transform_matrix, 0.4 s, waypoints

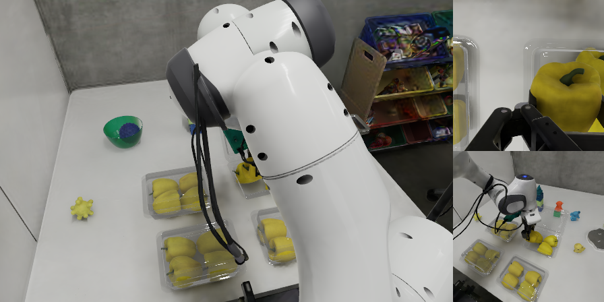R 594 -68 130, 0 0 -100, 100 5 0, 62. Camera -112 214 860, 73 -19 -66, -26 -97 0
matrix: -0.048 0.999 0.000 0.594 0.999 0.048 0.000 -0.068 0.000 0.000 -1.000 0.130; gripper: 0.062

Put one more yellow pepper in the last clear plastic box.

matrix: -0.038 0.999 0.002 0.594 0.999 0.038 0.002 -0.068 0.002 0.002 -1.000 0.090; gripper: 0.035
